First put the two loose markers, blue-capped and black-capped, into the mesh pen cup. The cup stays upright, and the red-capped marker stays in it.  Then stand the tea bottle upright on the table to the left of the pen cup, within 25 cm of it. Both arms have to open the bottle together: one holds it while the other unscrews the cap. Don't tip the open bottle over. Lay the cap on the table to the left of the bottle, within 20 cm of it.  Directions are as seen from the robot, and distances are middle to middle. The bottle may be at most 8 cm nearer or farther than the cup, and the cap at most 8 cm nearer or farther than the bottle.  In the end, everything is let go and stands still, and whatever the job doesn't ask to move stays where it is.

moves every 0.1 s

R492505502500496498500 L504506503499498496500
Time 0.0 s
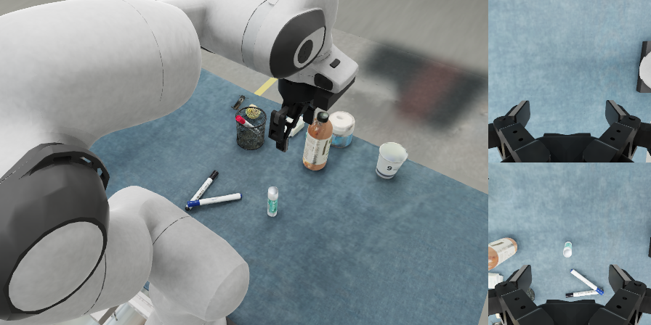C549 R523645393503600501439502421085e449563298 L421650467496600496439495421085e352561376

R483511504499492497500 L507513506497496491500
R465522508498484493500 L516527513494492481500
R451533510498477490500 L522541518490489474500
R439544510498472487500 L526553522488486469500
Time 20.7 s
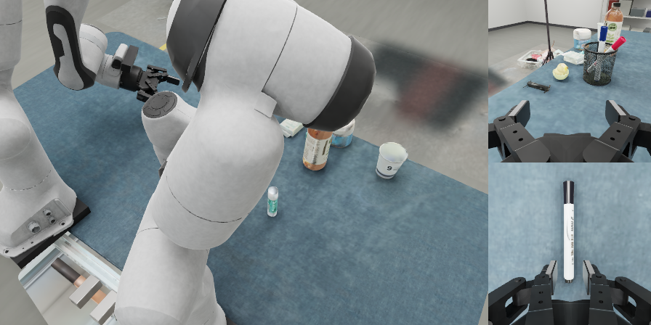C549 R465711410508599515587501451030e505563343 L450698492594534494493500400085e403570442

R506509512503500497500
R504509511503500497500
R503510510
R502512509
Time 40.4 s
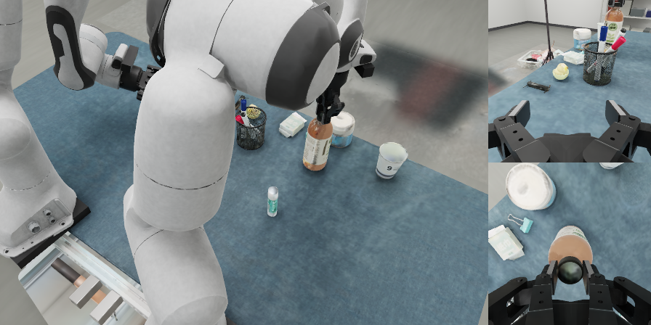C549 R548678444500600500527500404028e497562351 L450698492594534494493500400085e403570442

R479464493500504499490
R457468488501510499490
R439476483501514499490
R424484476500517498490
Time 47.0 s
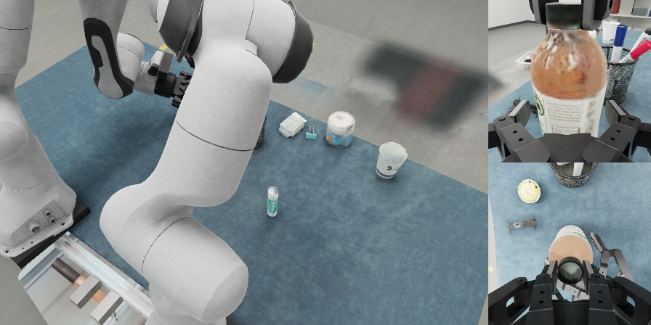C549 R471678491500600500444500417028e496578380 L474703491594534494493500400085e413574441

hold
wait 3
L499499500500500500460
L499499500500500500460
L499499500500500500460
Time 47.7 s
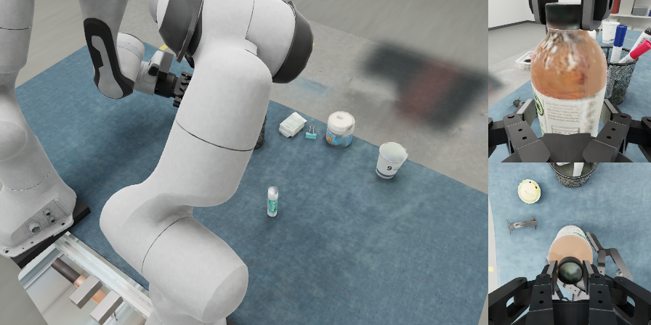C549 R471678491500600501444501417028e496578380 L474703491594534494493500400069e413574441

L500499499500500500460
L500499499500500500460
L500499499500500500460
R499501499499493500490 L500499499500500500460
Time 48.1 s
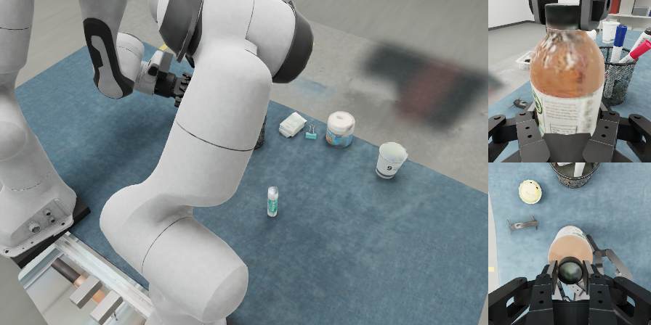C549 R472679492500600501444501417028e496578380 L474703491594534494493500400056e413574441

R499501499499487500490 L500499499500500500460
R499500499499473500490 L500499499500500500460
R498500499499462500490
R498500499499449500490
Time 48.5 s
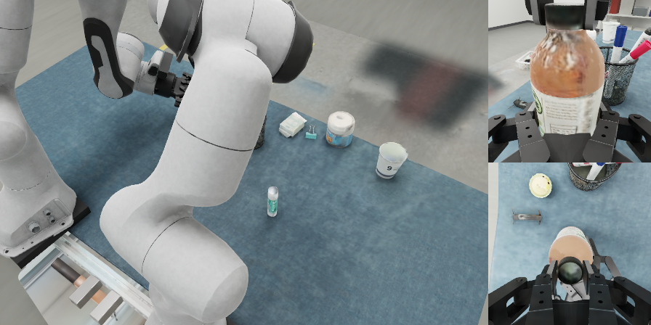C549 R472678492502600501466502406028e496579379 L474703491594534494494500400056e413574441

R498501499498440501490
R498501499497433502490
R498501499497431502490
R498500500497430502490
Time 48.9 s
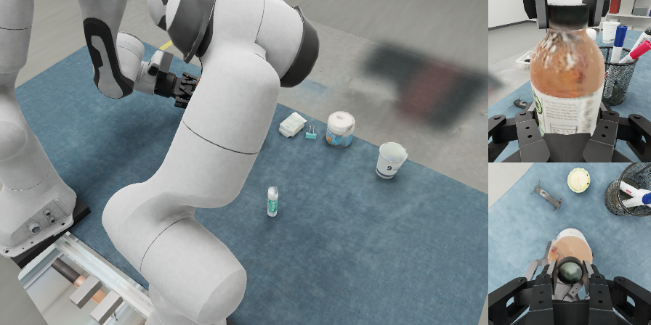C549 R472678492503600502529501404028e499580379 L474703491594535494494500400056e413574441

R498499500496430502490
R498498499496430502490
R498496500496430503490
R498496499496429503490
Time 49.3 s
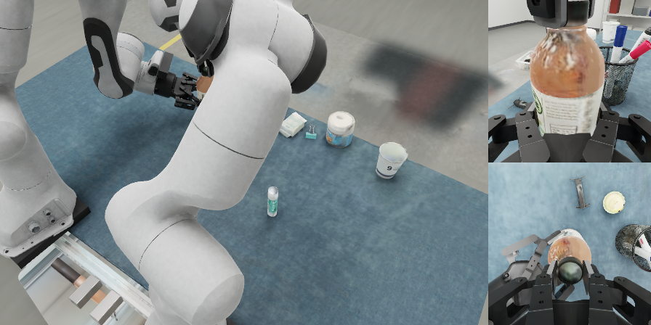C549 R471678492504600503584499446028e503582379 L474703491594535494494500400056e413574441

R498497499495429503490
R499497500495430503490
R498498499495430503490
R498494500496431503490
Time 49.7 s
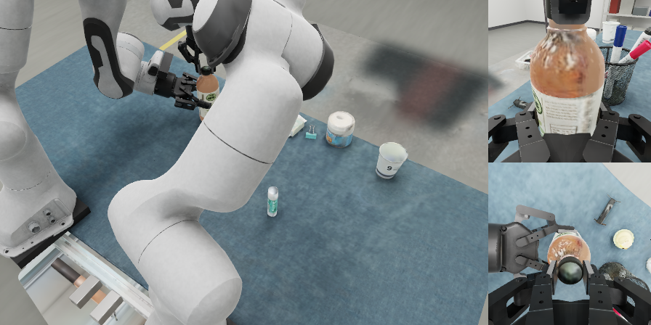C549 R471677491504600503599496514028e507584380 L474703491594535494494500400056e413574440

R499491500496431503490
R499487500496438503490
R499484500496445503490
R499485500496458504490
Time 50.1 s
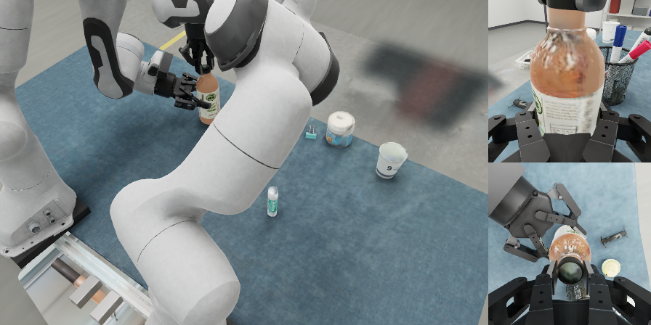C549 R471675491503600502573496568028e510587380 L474703491594535494494500400056e413574440

R501487502497468504490
R504490503498480503490
R505492503498489503490
R505494503498494503490
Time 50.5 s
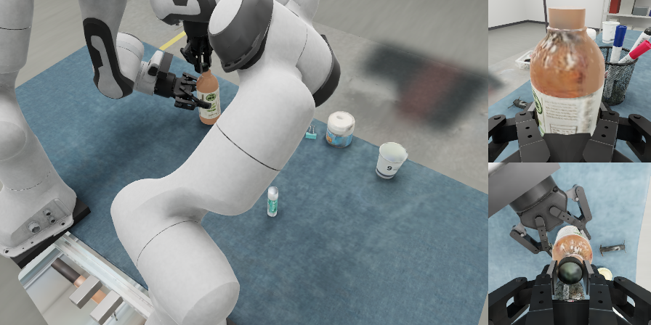C549 R470674491503600502558497581028e511587380 L474703491594535494494500400056e413574440

R505494503498497503490
R505493503498498503490
R505493503498498503490
R505494503499498503490
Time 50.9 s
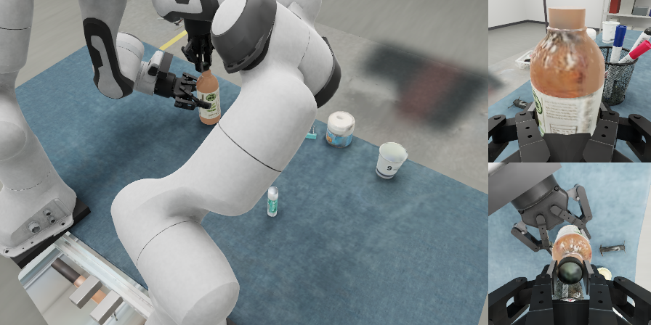C549 R471673491502600501556499583028e511588380 L474703491594535494494500400056e413574440

R503497502
hold
hold
R498501499
